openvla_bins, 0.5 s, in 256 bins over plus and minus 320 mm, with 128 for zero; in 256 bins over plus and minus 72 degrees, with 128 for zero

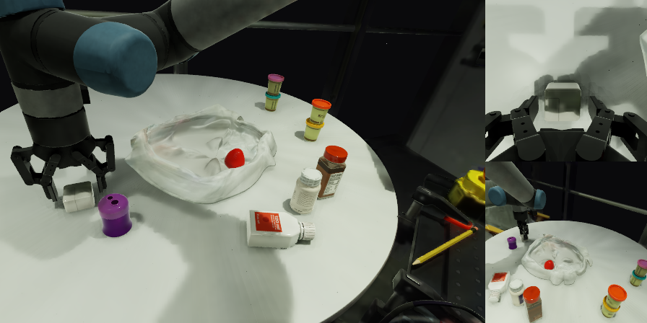R -286 47 488, -12 81 58, 89 -17 42, 62. Camera 383, 12 -81 -57

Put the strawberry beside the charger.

146 105 121 129 122 124 185
